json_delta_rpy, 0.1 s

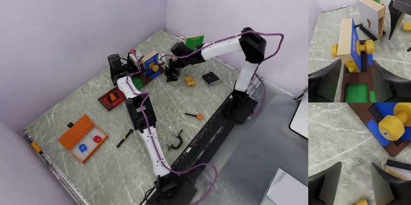R 386 -155 76, 57 39 -72, 68 -71 15, 57. L 503 -81 145, -6 -99 -15, -98 9 -18, 57. Camera -47 446 939, 36 -41 -84, -75 -67 0

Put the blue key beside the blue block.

{"left": {"position": {"x": 1.9, "y": 8.6, "z": 1.0}, "rotation": {"roll": 0.8, "pitch": 1.5, "yaw": 1.7}, "grip": 0.62}}
